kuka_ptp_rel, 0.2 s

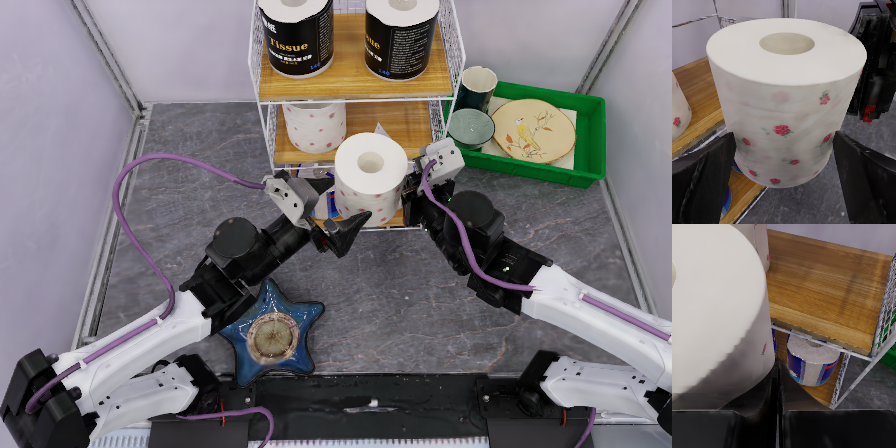R joints 48 64 48 11 24 2, 300 -60 292, 90 43 -8, 43 -90 0, 0. L joints -46 57 36 29 4 1, 252 30 312, 63 -76 14, -77 -64 -2, 76. Camera -155 24 956, 49 3 -87, 0 -100 -3

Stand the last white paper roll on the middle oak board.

R: PTP_REL {A1 0.98, A2 0.78, A3 2.77, A4 -2.00, A5 1.26, A6 -0.16}
R: GRIP(0.5)
L: PTP_REL {A1 3.07, A2 -1.15, A3 1.24, A4 -1.85, A5 1.82, A6 -0.26}
